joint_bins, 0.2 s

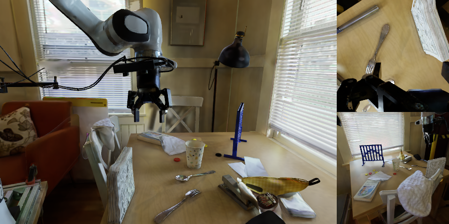R joints 9 -11 2 -136 -14 118 -24, 440 38 270, -6 -21 -97, -68 72 -12, 88. Camera 266 -515 440, 39 89 -23, 92 -40 2

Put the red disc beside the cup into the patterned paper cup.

130 139 131 136 128 130 126 243
